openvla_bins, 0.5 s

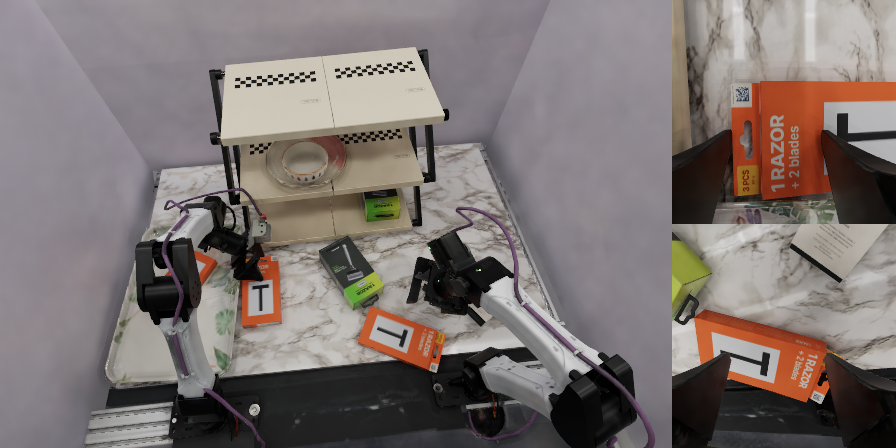R 221 189 907, -13 24 96, 96 28 6, 81. L -209 114 1046, 75 40 53, 11 71 -69, 77. Camera 962, -2 -55 -83

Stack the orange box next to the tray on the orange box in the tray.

130 166 120 85 124 143 251 127 125 128 138 128 129 169
